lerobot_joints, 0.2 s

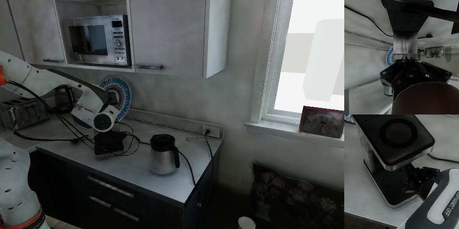R joints -42 -20 29 -152 104 124 -129, 530 32 229, 70 59 -40, -64 77 -1, 13. Camera -311 -723 696, 86 35 -37, 37 -93 -2
{"j1.pos": -42.0, "j2.pos": -20.4, "j3.pos": 29.0, "j4.pos": -151.5, "j5.pos": 103.6, "j6.pos": 124.3, "j7.pos": -129.1, "grip.pos": 15}

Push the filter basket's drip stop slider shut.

{"j1.pos": -37.3, "j2.pos": -29.4, "j3.pos": 34.2, "j4.pos": -157.8, "j5.pos": 117.8, "j6.pos": 136.2, "j7.pos": -125.2, "grip.pos": 0}
